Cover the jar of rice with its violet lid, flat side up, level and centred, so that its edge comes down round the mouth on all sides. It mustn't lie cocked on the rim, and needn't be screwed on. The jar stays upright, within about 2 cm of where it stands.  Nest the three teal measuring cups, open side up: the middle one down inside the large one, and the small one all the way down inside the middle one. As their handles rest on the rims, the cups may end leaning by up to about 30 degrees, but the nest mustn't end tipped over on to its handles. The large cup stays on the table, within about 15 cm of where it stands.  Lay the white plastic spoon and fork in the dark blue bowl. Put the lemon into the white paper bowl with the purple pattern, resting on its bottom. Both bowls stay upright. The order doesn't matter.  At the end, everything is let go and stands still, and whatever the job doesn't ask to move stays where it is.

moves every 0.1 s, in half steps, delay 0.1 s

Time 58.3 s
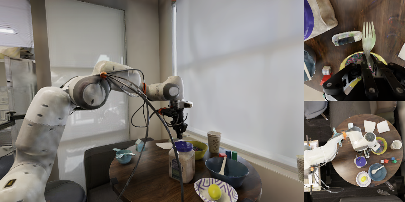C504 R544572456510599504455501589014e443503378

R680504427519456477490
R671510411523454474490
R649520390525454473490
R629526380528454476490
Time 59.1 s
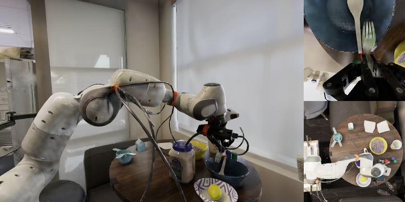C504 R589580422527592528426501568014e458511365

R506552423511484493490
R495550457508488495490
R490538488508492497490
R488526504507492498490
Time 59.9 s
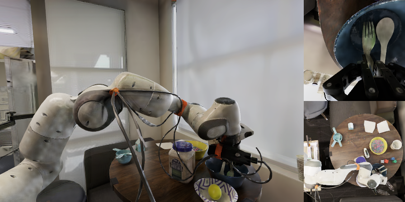C504 R592593408528590533422501563014e460512358

R496490500507494498490
R496490500507494498490
R496492499504496500490
R496494499
R496496500
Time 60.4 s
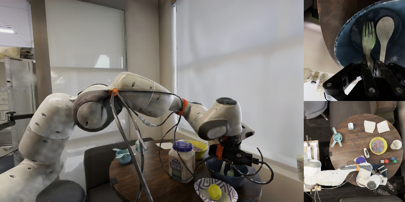C504 R592592408528589535421500562014e460512357

R495498502
R496498500
R496498499
R496498499
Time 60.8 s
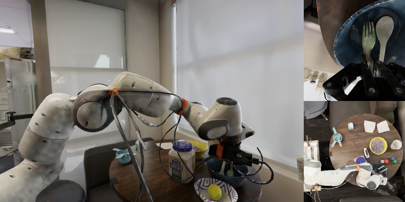C504 R591592409527589536421500561014e460512357

R497498497
R497498497
R497498497
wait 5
R498502499500500500514
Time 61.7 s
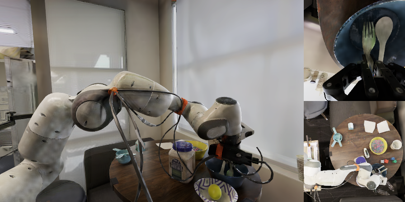C504 R591591409527589536421500561014e459511357

R498500499500500500514
R500500500500500500513
R500498500500500500512
R499492497
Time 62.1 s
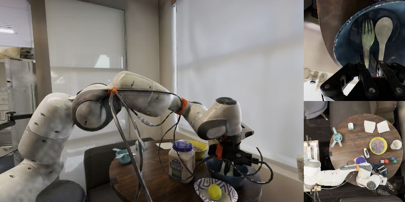C504 R591591408527589536421500561025e459511357

R497488497
R493470491497500503506
R488454487493500506506
R489426485484500513526
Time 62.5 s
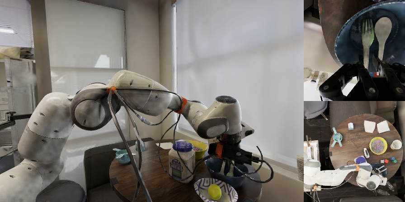C504 R590589408527589536421500561031e459511357

R492402486473500520522
R502392490465502525540
R513396499463504524534
R525432503470506516526
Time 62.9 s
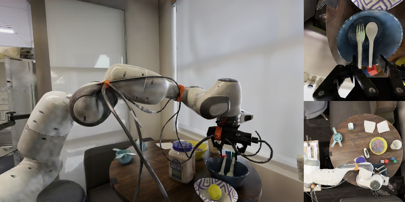C504 R585575405516595525419498559058e458510360

R539466504477508509525
R545492500483508504517
R544508497489508502508
R540512496492508499500
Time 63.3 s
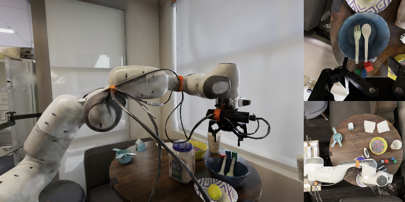C504 R584565406510598515419499559088e462515364

R536514496494508498500
R529514496494506498500
R525512497494506498500
R523512496494506500500
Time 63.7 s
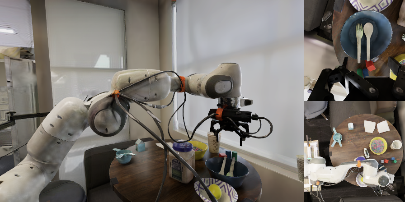C504 R586565406510598514419500559088e465519366

R522510500496506499500
R519504501
R515494499
R508488497
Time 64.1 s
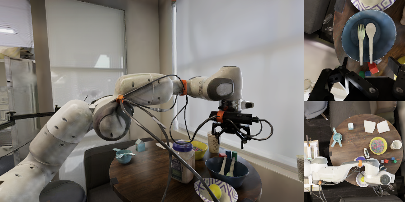C504 R588568406510599512421501561088e468522367

R503486497
R499490497
R496496499
R496502500
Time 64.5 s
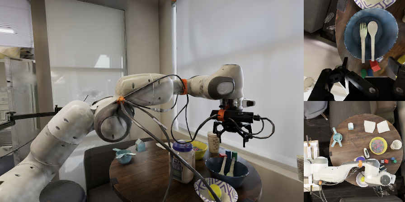C504 R589566405511599512421502561088e468523367

R496504500
R496504500
R496502500
R496502500
R496502500
R496502500
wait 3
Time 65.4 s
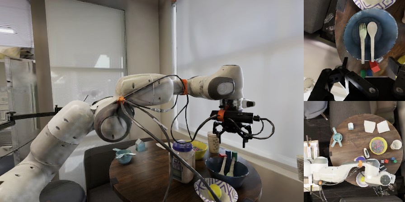C504 R589567405511599512421501561088e468523367

R498496499
R498496499
R498496499
hold
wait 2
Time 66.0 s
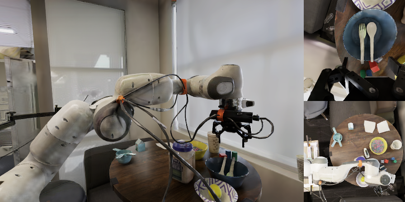C504 R588567405511599512421501561088e468522367

hold
R504502500
R504502500
hold
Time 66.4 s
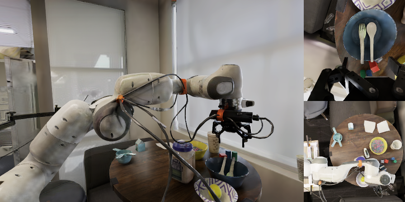C504 R588567405511599512421501561088e468522367

hold
hold
